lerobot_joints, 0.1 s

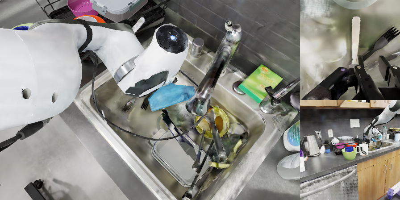R joints -30 47 19 -91 -2 139 -75, 697 -137 -61, 10 18 -98, -85 52 1, 30. Camera 417 -356 560, 34 30 -89, 65 -76 0
{"j1.pos": -30.4, "j2.pos": 46.8, "j3.pos": 19.4, "j4.pos": -90.8, "j5.pos": -1.9, "j6.pos": 139.2, "j7.pos": -74.8, "grip.pos": 34}

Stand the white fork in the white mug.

{"j1.pos": -30.2, "j2.pos": 49.0, "j3.pos": 19.2, "j4.pos": -88.3, "j5.pos": -2.2, "j6.pos": 139.3, "j7.pos": -75.3, "grip.pos": 34}
